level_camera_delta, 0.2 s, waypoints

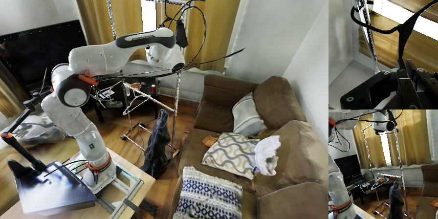R -14 252 995, -24 -30 92, 30 88 36, 6. Camera 1303, 0 68 74, 100 0 0

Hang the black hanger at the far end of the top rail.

R500500500500500500539
